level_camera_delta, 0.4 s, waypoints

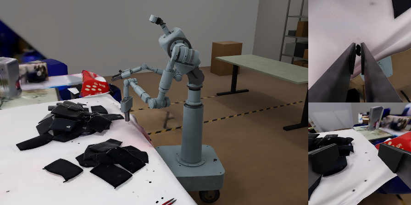R -379 653 2438, -94 34 -6, -6 1 100, 88. L -215 873 1993, 0 100 0, 31 0 95, 10. Base. Head 0 66. Camera 912, 0 34 94, 100 0 0

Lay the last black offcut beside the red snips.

R500500500500500500499 L517497358502474481490 B500500500 E500500
